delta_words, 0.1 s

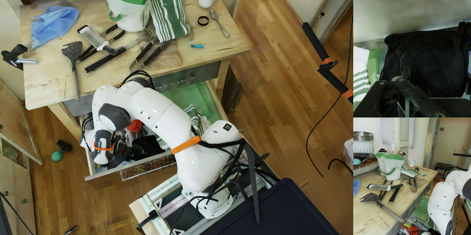R -181 1418 480, 75 66 -5, -65 73 -20, 68. Camera 1040, 0 89 45, 100 0 0

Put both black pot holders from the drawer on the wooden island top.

R right 2 up 1 tipnear 1 ccw 1 tipleft 2 close 40
